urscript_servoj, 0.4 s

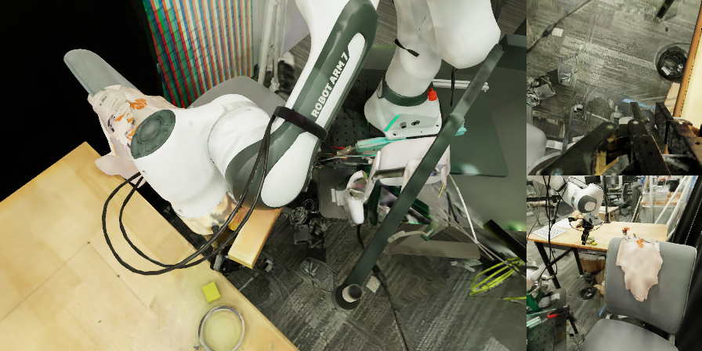R joints 30 23 18 -105 18 120 58, 365 496 39, -34 18 -92, 37 93 4, 19. Camera 336 652 686, 2 -46 -89, -100 -7 1
servoj([0.5177, 0.4096, 0.3174, -1.8270, 0.3086, 2.0934, 1.0051])
rq_move(199)

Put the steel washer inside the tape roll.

servoj([0.6625, 0.7186, 0.2811, -1.3045, 0.1821, 1.9195, 1.2715])
rq_move(255)
